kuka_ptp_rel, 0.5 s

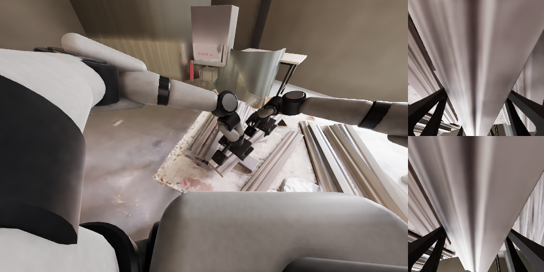R joints -57 62 -61 -114 -35 2 -77, 502 -221 102, 18 -20 -96, 74 68 0, 78. L joints -82 26 -85 -110 -61 -44 -41, 365 -73 104, 18 -20 -96, 74 68 0, 78. Torso joints 600. Base. Camera 64 61 510, 70 0 -72, 1 -100 0

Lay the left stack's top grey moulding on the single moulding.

R: PTP_REL {A1 -0.01, A2 4.08, A3 -1.24, A4 -2.65, A5 0.07, A6 0.18, A7 1.77}
R: GRIP(60.1)
L: PTP_REL {A1 0.10, A2 -1.63, A3 -0.65, A4 -1.17, A5 1.67, A6 1.83, A7 -2.11}
L: GRIP(60.4)
SET_base({forward 0.1, left 0.2, turn_left 0.05})
